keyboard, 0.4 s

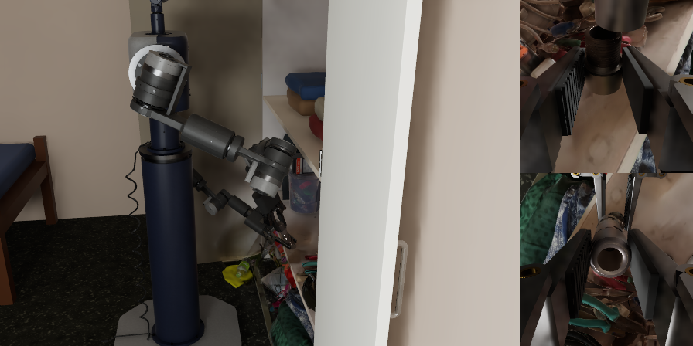R 74 820 1691, 33 88 35, 63 -48 61, 25. L 115 916 1737, 76 36 -54, -64 47 -60, 25. Camera 977, 0 34 94, 100 0 0

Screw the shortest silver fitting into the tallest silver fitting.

R> d4 r1 w5 x18 L> x18
